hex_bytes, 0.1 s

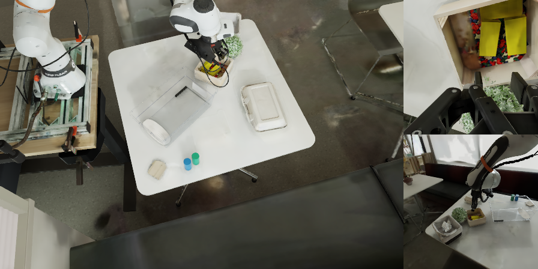R 48 1087 939, 16 97 19, -75 0 66, 40. Camera 1200, -2 89 45, 100 2 0

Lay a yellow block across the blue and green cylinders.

7F780381B80080880188B
